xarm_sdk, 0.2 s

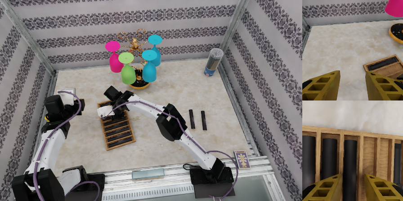R 344 186 36, 9 48 -87, 93 27 25, 29. L 356 335 188, 86 -5 -52, -6 -100 0, 34. Camera -127 -14 933, 53 -2 -85, -5 -100 0
right.set_servo_cartesian([344.1, 186.0, 36.3, 164.2, -24.6, 113.1])
right.set_gripper_position(268)
left.set_servo_cartesian([355.7, 334.5, 187.7, -179.6, -58.9, -3.6])
left.set_gripper_position(315)

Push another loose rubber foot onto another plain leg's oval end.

right.set_servo_cartesian([344.4, 185.2, 36.5, 164.4, -24.4, 112.9])
right.set_gripper_position(267)
left.set_servo_cartesian([355.9, 334.5, 188.0, -179.6, -58.9, -3.6])
left.set_gripper_position(322)
